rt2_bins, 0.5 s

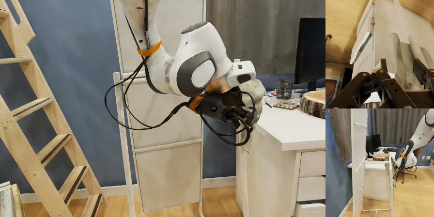R 682 -69 94, 51 -7 -86, 14 99 0, 45. Camera 130 -415 349, 56 78 -28, 79 -60 -8

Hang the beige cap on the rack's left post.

0 128 128 128 128 128 128 126
